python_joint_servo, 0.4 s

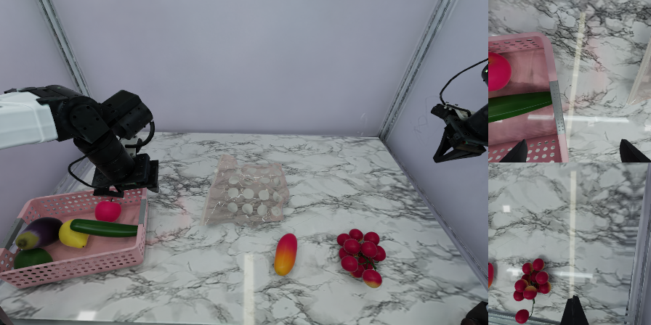R joints -14 97 101 -84 -14 -12, 334 -443 238, 23 20 -95, 0 -98 -20, 0. L joints -32 90 77 -64 -5 -39, 288 236 165, 26 -5 -96, 13 -99 9, 79. Camera -89 2 574, 76 -1 -65, 0 -100 2
right.servo_j([-0.241, 1.694, 1.763, -1.463, -0.252, -0.203])
right.gripper.move(0.000)
left.servo_j([-0.558, 1.564, 1.352, -1.110, -0.087, -0.688])
left.gripper.move(0.079)

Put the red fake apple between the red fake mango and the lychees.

left.servo_j([-0.324, 1.738, 1.539, -1.375, 0.003, -0.496])
left.gripper.move(0.080)
